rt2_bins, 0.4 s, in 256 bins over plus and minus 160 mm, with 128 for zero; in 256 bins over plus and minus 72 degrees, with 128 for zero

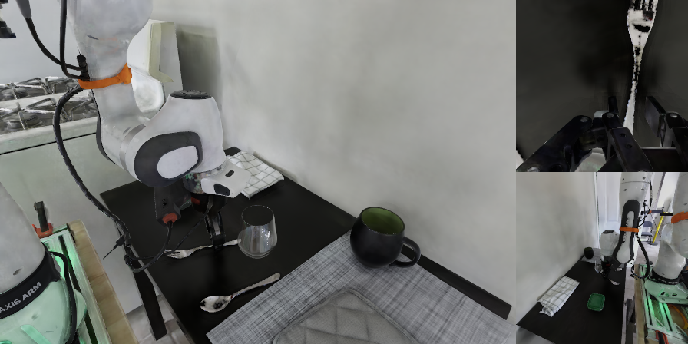R 338 -23 22, 6 -3 -100, 36 93 -1, 29. Camera 107 -437 495, 55 65 -52, 77 -64 1

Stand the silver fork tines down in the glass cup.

0 128 128 122 128 128 128 168
